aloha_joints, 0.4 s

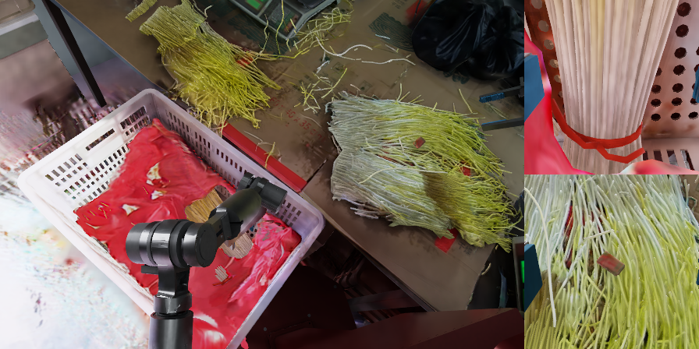R joints 46 44 89 52 12 77 -103, 452 -468 217, 35 57 -74, 89 -46 7, 74. L joints -16 103 58 -66 -150 54 -74, 382 137 -160, -14 0 -99, 49 -87 -7, 74. Camera 172 258 760, 38 -23 -89, -26 -96 13
[-0.278, 1.802, 1.005, -1.147, -2.612, 0.947, -1.294, 1.00, 0.800, 0.761, 1.549, 0.909, 0.205, 1.342, -1.801, 1.00]

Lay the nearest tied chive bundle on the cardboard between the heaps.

[-0.256, 1.808, 1.017, -1.149, -2.610, 0.925, -1.297, 1.00, 0.800, 0.761, 1.549, 0.909, 0.205, 1.342, -1.801, 1.00]
